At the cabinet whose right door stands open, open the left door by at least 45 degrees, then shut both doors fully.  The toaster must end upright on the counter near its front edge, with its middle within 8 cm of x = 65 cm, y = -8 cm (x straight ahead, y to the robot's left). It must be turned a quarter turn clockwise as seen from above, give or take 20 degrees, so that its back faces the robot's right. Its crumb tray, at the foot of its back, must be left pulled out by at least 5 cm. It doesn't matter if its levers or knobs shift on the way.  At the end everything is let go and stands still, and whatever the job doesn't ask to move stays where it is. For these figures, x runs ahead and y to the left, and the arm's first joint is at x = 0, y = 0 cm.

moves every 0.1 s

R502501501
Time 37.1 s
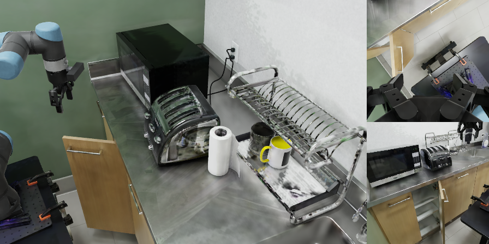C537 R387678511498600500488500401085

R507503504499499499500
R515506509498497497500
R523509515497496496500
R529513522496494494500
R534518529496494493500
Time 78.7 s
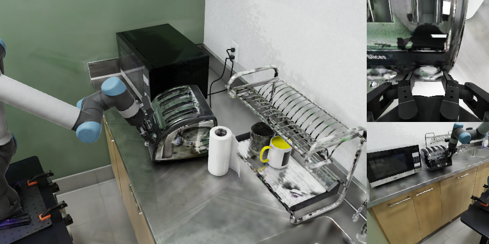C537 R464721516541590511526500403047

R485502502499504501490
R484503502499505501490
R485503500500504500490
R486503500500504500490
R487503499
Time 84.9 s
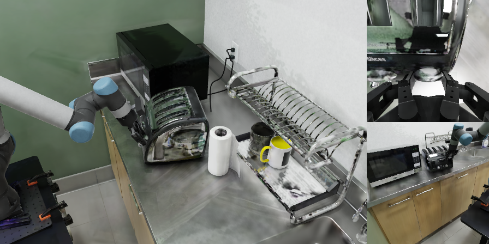C537 R457723517542591507518500402047

R500500501500500500460
R500500500500500500460
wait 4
R500499500
R500497500
R500496500
R500495500
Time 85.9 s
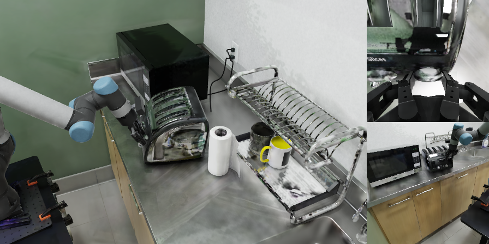C537 R456723517541591507518500402047

R501494500
R501492500
R501493500
R501494500
R501495500
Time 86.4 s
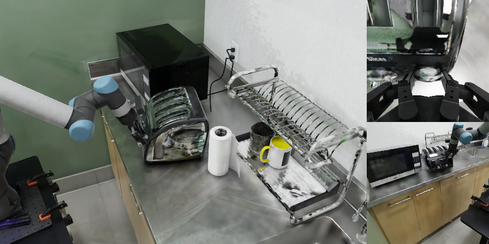C537 R456722517541591507518500402047

R501495500
R501496500
R501497500
R501497500
R501498500
R501498500
R501498500
R501498500
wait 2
R500499499
R499499498
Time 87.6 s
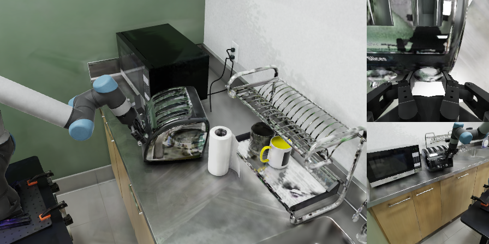C537 R457721517542591507518500402047

R498500497
R497501495
R496502493
R495502492
R493503491500499501490
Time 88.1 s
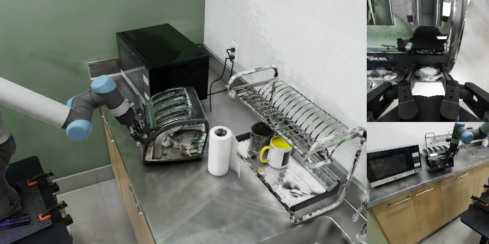C537 R456720515542590508519500402047

R493503491
R492503490
R492503491
R491504490
R491504491
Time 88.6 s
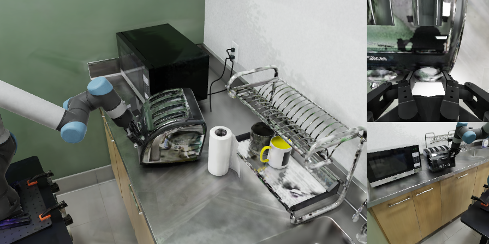C537 R453720512542590508520500402047

R491504491
R491503491
R491504491
R490504491
R490504492
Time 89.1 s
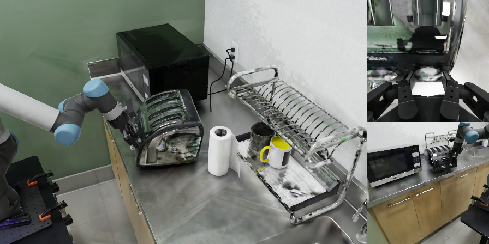C537 R450720509542590508520500402047

R490504492
R490504492
R490504492
R490503493
R489504493500501501490
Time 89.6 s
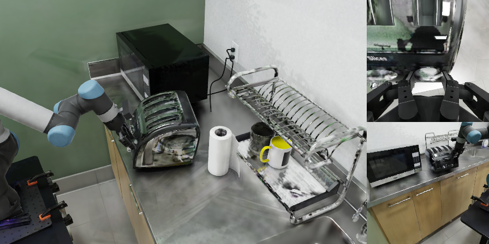C537 R446720506542590508520500402047

R488504493
R489504493500502501490
R492504495
R492505496
R492505496
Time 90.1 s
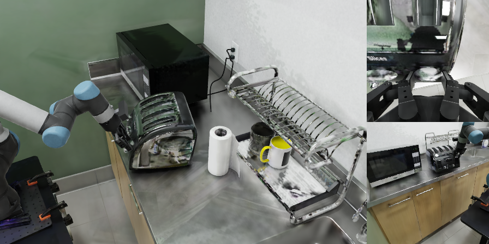C537 R443720505542590508518500402047

R492504495
R492504496500502501490
R492504496
R492504496
R493504496
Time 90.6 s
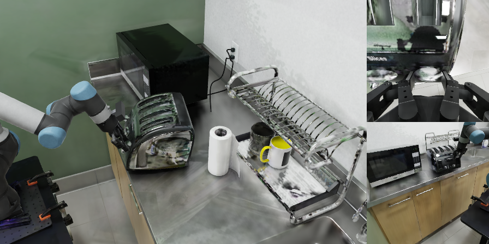C537 R441719504542590507517500401046

R495504497
R495505498
R495505498
R494505498500502501490
R494504498
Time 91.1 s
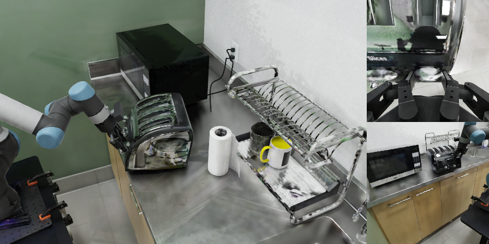C537 R439720503543590507516500401046

R494504498
R495504497
R495504497
R496504498
R495505498
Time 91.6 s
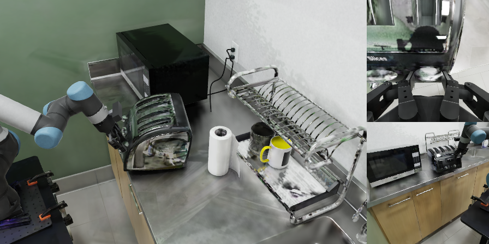C537 R438719503543590506516499401046

R495505498
R494505498
R495504498
R494505498500501501490
R495505498
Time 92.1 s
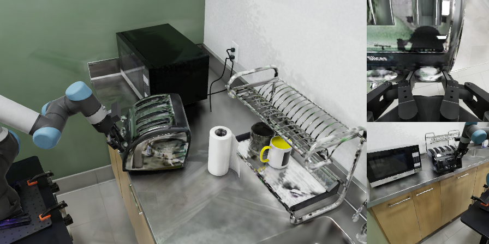C537 R437719503543590506515499401046

R495505499
R497504499
R497504499
R497504499
R497504499
R497505499
R497505499
R498505499
R498504499
R498504499
R498504499
R499503499
R499503499
R499502499
R499502499
R499502499
R499502499
R499502499
R499502499
R499502499
R499502499
R498502499500501501490
R498502499
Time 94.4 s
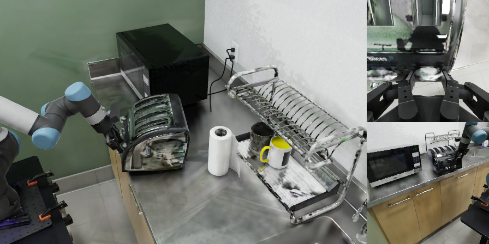C537 R436720502542590506515500401046

R496502500500502501490
R495501500
R493501501500502500490
R492501501500502500490
R490501502500503500490
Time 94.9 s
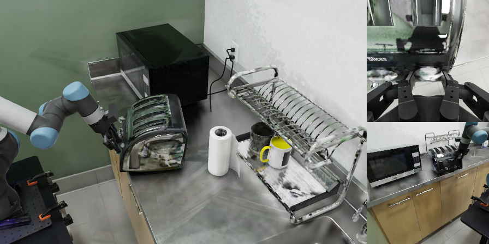C537 R434720503542591505512500401046

R489501502500504500490
R488501503500504500490
R487501504500504500490
R486500505500504500490
R485501506500505501490
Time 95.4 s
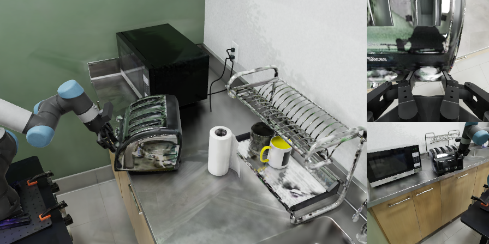C537 R428720504543590502506500400046

R485501507500505501490
R485501508500505500490
R485501509500505500490
R486501509500505500490
R487500510500505500490
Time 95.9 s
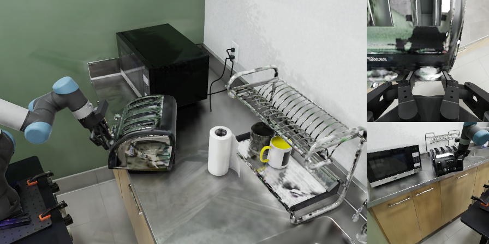C537 R422720508542591499498500400046

R487501510500505500490
R487501511500506500490
R487501511500506501490
R488501512500506500490
R488501512500505500490
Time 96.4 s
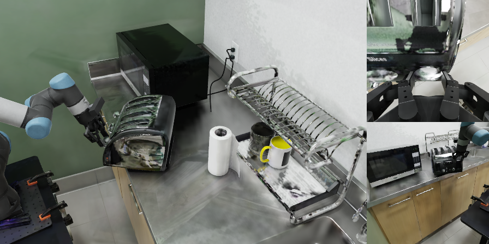C537 R417720512542591495490500401046

R490500513500505500490
R490500513500505501490
R491500514500506500490
R491501514500506500490
R493501515500506500490
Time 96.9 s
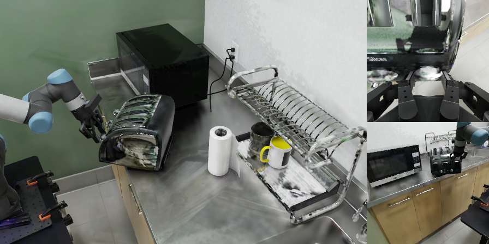C537 R412721518542591491480500402046

R494500515500505500490
R495500516500505500490
R495499516500505500490
R495499516500506500490
R496499516500506500490
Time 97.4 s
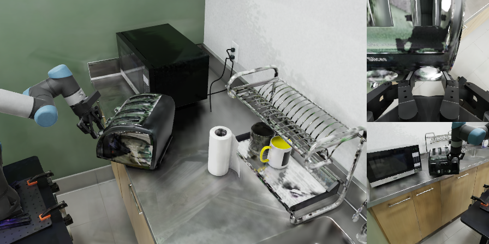C537 R409721525541591487471500404046

R496500516500506500490
R496500517500505500490
R496500517500505500490
R497500517500505500490
R497499517500505500490
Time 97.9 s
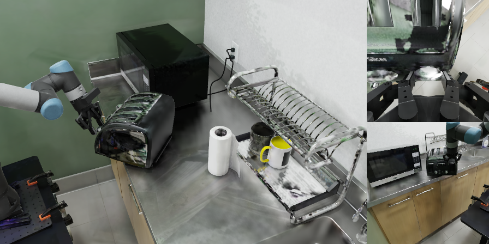C537 R407721531539591484463499407046

R497499517500505500490
R497499517500506500490
R498500517500506500490
R498500517500506500490
R498500517500505500490
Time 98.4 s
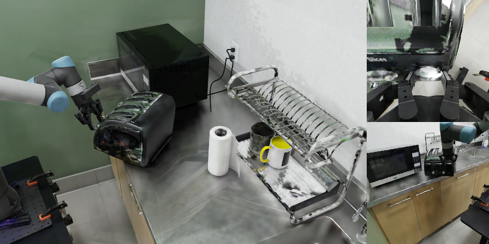C537 R405721538537591480455499411046

R497500517500505500490
R497500516500505500490
R498500512500503500490
R499500511500503500490
R498500511500503500490
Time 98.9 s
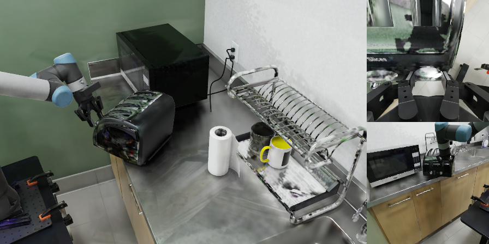C537 R404721544536591478449499414046

R498500512500504500490
R498500510500503500490
R498500510500503500490
R498500509
R498500509500502500490
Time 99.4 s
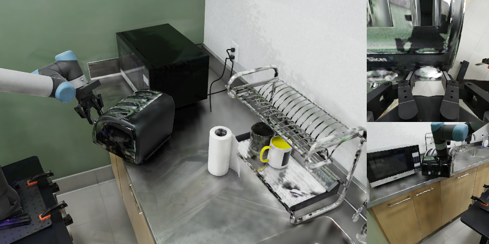C537 R403721547535591477445500417046

R498500508500502500490
R498500508
R498500507500502500490
R498500507
R498501507
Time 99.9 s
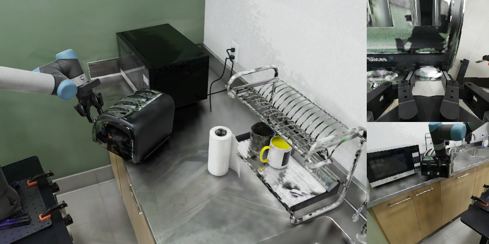C537 R402720550534591476442500418046

R498501506500501500490
R499501505
R499500505
R499501505500501500490
R499501505
